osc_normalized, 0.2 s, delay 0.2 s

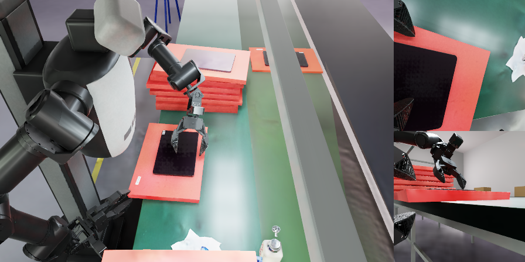R 44 -52 10, 66 75 -1, -1 0 -100, 50. L 253 131 46, -9 -67 -74, -98 -9 20, 92. Camera 341 -747 1013, -4 73 -68, 100 6 0

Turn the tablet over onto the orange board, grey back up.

[0.052, 0.055, -0.001, 0.000, 0.000, 0.000, -0.08, 0.002, 0.003, -0.028, 0.000, 0.000, 0.000, -1.00]
